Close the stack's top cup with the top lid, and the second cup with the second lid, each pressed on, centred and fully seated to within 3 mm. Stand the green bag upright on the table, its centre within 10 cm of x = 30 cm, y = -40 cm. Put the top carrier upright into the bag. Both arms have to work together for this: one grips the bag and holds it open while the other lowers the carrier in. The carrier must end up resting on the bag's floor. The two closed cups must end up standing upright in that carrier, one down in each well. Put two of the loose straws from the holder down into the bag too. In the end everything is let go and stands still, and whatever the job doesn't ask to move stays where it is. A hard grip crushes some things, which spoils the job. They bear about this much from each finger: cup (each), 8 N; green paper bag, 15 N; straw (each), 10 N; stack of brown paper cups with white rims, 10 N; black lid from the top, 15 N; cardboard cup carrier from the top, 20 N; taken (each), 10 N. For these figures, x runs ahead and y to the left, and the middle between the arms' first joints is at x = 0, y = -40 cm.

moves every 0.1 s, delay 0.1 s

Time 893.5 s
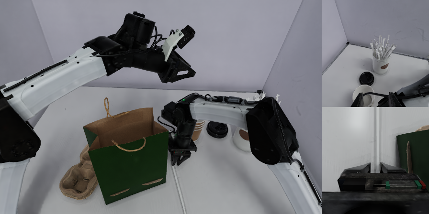C541 R515664357483596476404479482017 L522576379590536525527502404031

R497511502
R498512502
R498513502
R498514502
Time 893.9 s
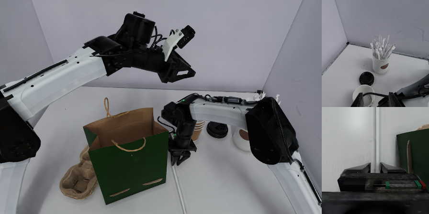C541 R515664358483596476404478482017 L522576379590536525527502404031

R498514501
R498513501
R499513501
R498513501
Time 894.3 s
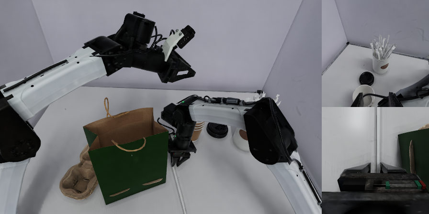C541 R515666358483596476404478482017 L522576379590536525527502404031

R498512501
R498511502
R500500500
hold
